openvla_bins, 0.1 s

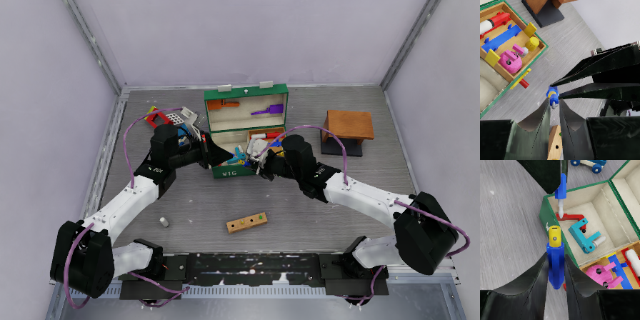R 29 15 887, -84 -14 52, 30 -92 24, 16. L -36 -17 855, 86 -29 41, 48 24 -84, 9. Camera 955, -2 -50 -87

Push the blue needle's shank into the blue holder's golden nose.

128 128 128 128 128 128 0 128 128 128 128 128 128 0
